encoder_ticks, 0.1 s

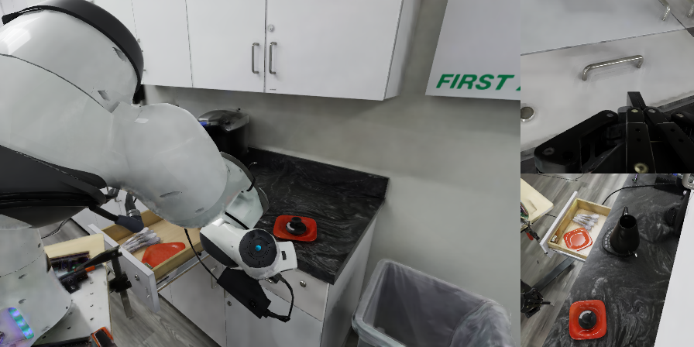R joints -72 62 49 -131 23 176 -86, 524 -57 176, 39 55 -74, -45 81 37, 0. Camera 188 -568 729, 50 78 -37, 85 -53 2
1226,2752,2607,555,2305,4053,1072,0

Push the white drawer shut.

1455,2478,2525,396,2389,4069,1258,0
